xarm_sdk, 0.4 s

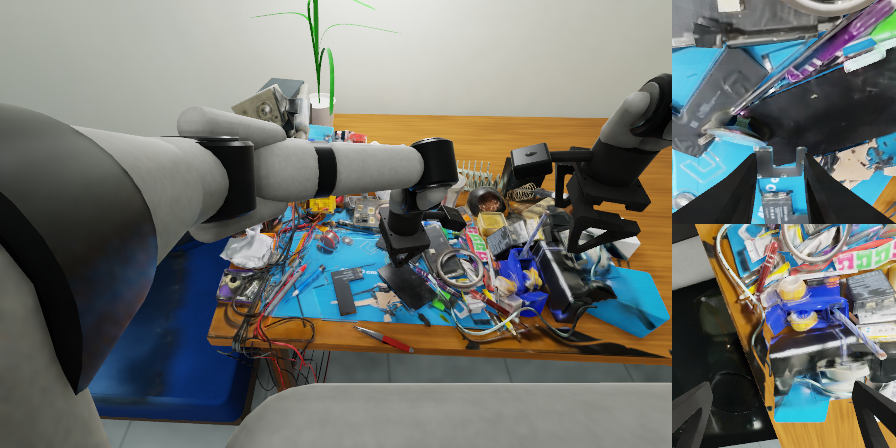R 391 -268 220, 0 0 -100, 97 -26 0, 89. L 464 -54 49, -2 0 -100, -99 -17 2, 29. Base. Camera 65 62 561, 69 0 -72, 0 -100 0
right.set_servo_cartesian([390.8, -268.0, 219.5, 179.8, 0.0, 75.0])
right.set_gripper_position(839)
left.set_servo_cartesian([463.8, -54.5, 49.0, 179.1, 0.1, -80.4])
left.set_gripper_position(276)
base.move(0.0, 0.0, 0.0)

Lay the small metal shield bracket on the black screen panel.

right.set_servo_cartesian([391.0, -268.0, 219.6, 179.7, -0.1, 75.0])
left.set_servo_cartesian([449.2, -70.8, 45.3, 179.1, -0.1, -86.2])
left.set_gripper_position(179)
